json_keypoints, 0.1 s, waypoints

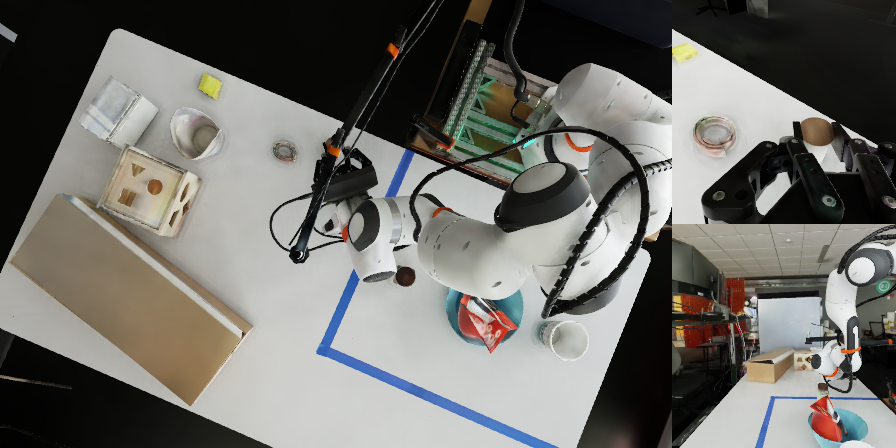R 165 -469 43, -69 -57 -44, -64 77 0, 33. Camera 393 -369 1318, -5 -2 -100, -38 93 0
{"arm": {"points": [248.5, -400.7, 95.5, 182.0, -489.9, 43.1, 148.2, -448.7, 43.0]}}

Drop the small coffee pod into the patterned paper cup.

{"arm": {"points": [265.9, -357.5, 128.0, 194.7, -440.9, 75.4, 169.7, -410.0, 75.3]}}
